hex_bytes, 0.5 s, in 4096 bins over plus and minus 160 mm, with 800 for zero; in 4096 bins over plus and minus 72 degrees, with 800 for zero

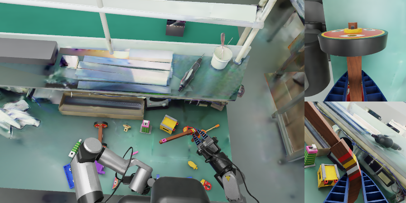R 254 1064 360, -50 17 85, 69 -52 51, 20. L -8 1269 126, 6 100 2, -1 -2 100, 22. Camera 1356, 2 89 45, 100 -2 0

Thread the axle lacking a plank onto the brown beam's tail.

6DE493B809308D361FEF7C5585761F6724FAA96EE6
